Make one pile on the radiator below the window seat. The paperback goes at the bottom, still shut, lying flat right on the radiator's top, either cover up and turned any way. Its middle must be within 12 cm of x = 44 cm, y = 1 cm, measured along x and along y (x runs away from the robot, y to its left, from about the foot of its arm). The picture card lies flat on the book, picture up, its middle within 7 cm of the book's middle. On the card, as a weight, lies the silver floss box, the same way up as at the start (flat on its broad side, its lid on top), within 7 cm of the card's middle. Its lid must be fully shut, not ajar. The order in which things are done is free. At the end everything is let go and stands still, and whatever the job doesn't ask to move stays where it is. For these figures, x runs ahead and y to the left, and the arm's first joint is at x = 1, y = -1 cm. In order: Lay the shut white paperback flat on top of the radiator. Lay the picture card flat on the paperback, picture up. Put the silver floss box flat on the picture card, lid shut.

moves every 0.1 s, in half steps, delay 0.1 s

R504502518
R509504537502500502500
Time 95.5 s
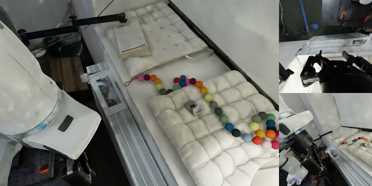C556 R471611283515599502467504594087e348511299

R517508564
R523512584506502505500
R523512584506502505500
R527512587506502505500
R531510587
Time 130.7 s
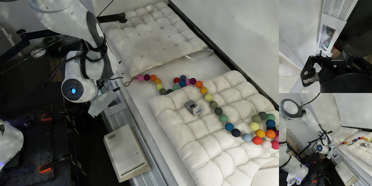C556 R445700393500583556427538443085e431535348

R496514528495506506500
R496512528496506504500
R498512528496506504500
R498510522
R498508518
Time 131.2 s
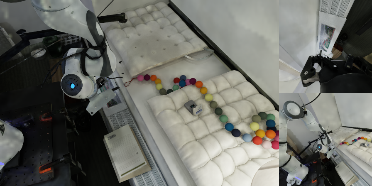C556 R444701395501584554424535446085e431536350

R501504514
R501504512
R501502512
R501502512
R501502510
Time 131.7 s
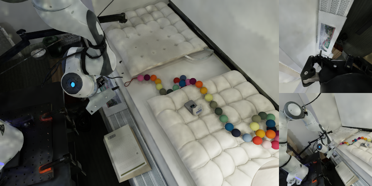C556 R444702396500585553423535446085e431537351

R501502506
hold
hold
hold
hold
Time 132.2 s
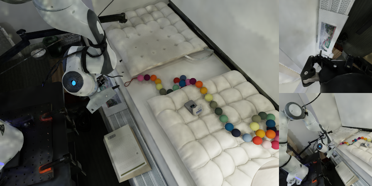C556 R444702398500585553423534446085e431537351

hold
hold
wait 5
R499514508
R498528518498500500500
R497554532498504502500
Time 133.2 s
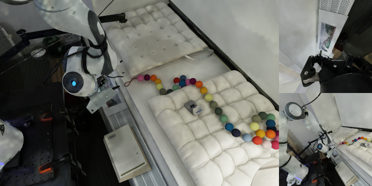C556 R444703398500585553423534446085e432539352

R496576544496506502500
R494578542494506501500
R495586540494504501494
R499584534494504501494
R506578529494504499495
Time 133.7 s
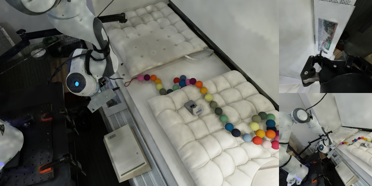C556 R443712404500585553420532448082e434547357

R508562519494504497500
R511554511494502497500
R512548505
R512542503
R512538501
